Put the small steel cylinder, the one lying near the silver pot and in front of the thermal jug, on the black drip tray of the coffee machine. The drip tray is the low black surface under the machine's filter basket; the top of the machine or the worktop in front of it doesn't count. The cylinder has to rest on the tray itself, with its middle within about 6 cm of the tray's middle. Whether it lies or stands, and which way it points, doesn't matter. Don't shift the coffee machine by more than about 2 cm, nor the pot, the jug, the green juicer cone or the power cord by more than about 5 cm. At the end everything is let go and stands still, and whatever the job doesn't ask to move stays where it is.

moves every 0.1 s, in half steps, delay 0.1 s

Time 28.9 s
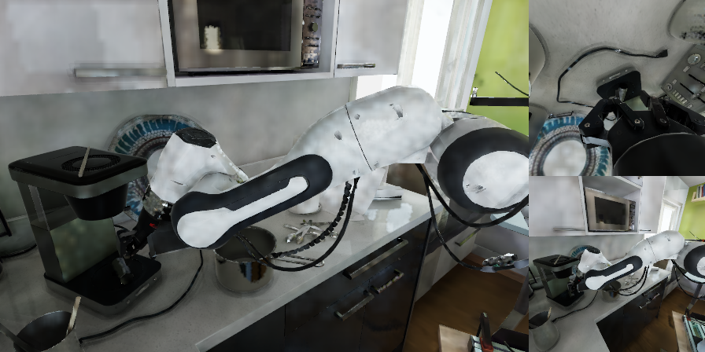C521 R430608394452586517431475432052e573532352

R491496504
R491496504
R491496504
R491496504
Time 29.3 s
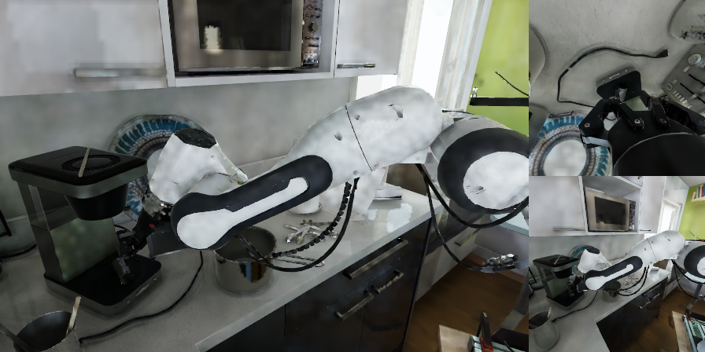C521 R430608394452586517431475432052e573532352

R492498503
R494502502
R494504502
R497506502
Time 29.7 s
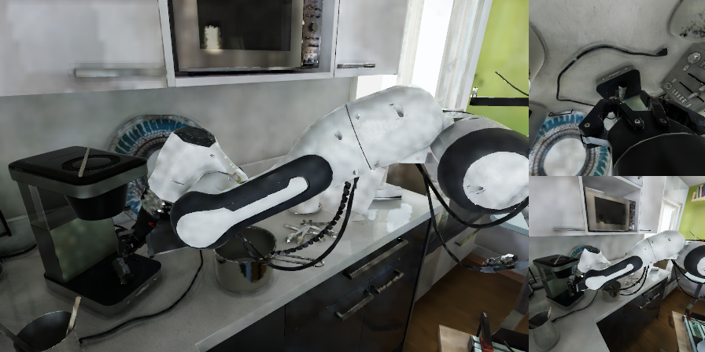C521 R429607394452586518431475432052e573532352

R497504502
hold
hold
hold
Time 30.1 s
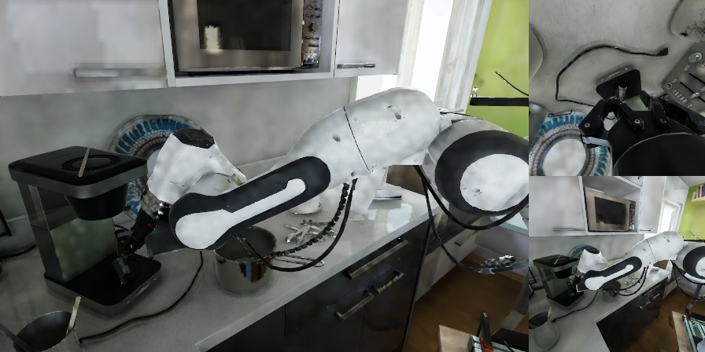C521 R429607394452586518431475432052e572533352

hold
hold
hold
hold
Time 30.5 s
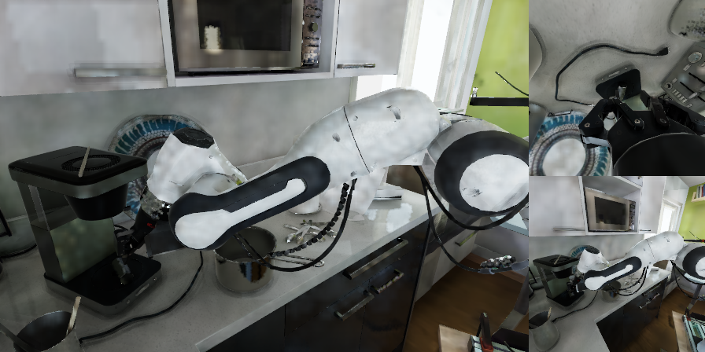C521 R428607394452586518431475432052e572533352

hold
hold
hold
hold
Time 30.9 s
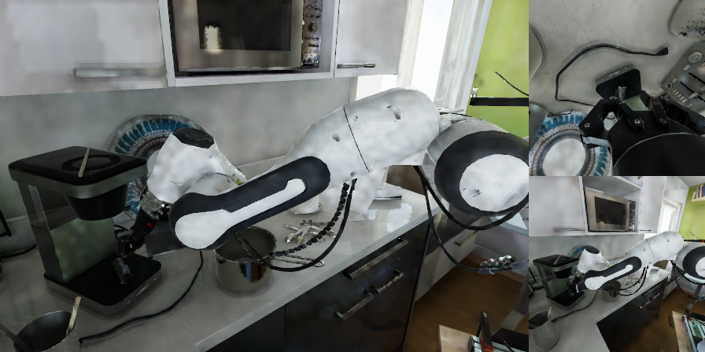C521 R428607394452586518431475432052e572533352

hold
hold
hold
hold
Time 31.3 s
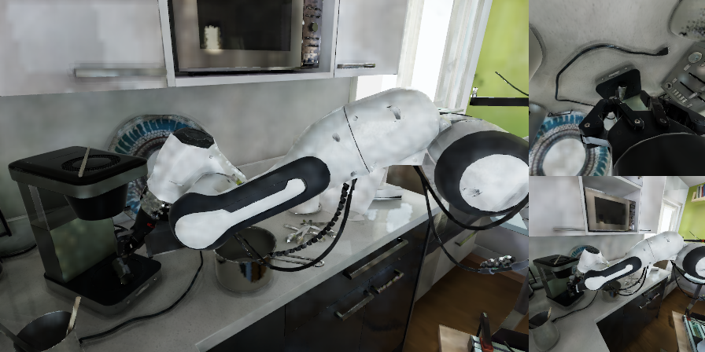C521 R428607394452586518431475432053e572533352

done
